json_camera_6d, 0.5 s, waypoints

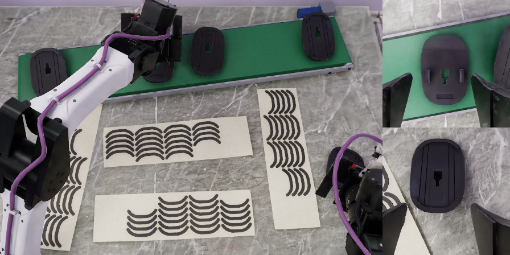R 339 125 820, 29 -40 87, 91 39 -13, 86. L -87 -192 904, 0 -43 90, 100 4 2, 78. Camera 863, 2 -39 -92
{"right": {"position": [0.339, 0.125, 0.820], "rotation": [0.288, -0.830, -0.478, 0.912, 0.389, -0.127], "gripper": 0.086}, "left": {"position": [-0.087, -0.192, 0.904], "rotation": [0.041, -0.903, -0.428, 0.999, 0.036, 0.021], "gripper": 0.078}}

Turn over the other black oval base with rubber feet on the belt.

{"right": {"position": [0.340, 0.119, 0.820], "rotation": [0.282, -0.820, -0.498, 0.913, 0.388, -0.122], "gripper": 0.086}, "left": {"position": [-0.087, -0.192, 0.904], "rotation": [0.041, -0.903, -0.428, 0.999, 0.036, 0.021], "gripper": 0.079}}
